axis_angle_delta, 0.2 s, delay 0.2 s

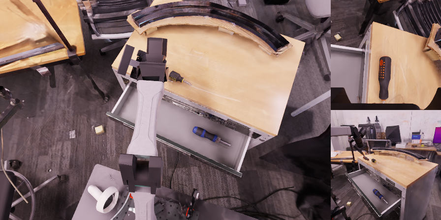R 515 225 79, 37 53 -76, 89 4 46, 45. Camera 168 -5 770, 30 17 -94, 44 -90 -2

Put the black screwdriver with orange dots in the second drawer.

position: 0.7 2.6 -0.4; rotation: 0.99 0.15 -0.02 2.2; gripper: 4.5
